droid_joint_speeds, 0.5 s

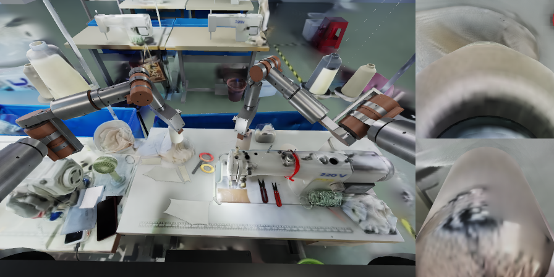R joints -26 81 48 -58 45 106 -19, 656 -151 150, -1 0 -100, 88 -47 -1, 56. L joints 16 73 -18 -84 -65 85 -32, 653 150 180, 20 -20 -96, -68 -73 1, 53. Torso joints 547. Base. Head 0 50. Camera 156 4 716, 63 1 -78, 1 -100 0

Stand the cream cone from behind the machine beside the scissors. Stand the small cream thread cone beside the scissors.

[0.05, 0.08, 0.00, 0.16, -0.03, -0.05, -0.09, 0.79, -0.02, 0.14, 0.05, 0.19, -0.01, -0.07, 0.10, 0.84, 0.000, 0.000, 0.000, 0.000, 0.00, 0.00]
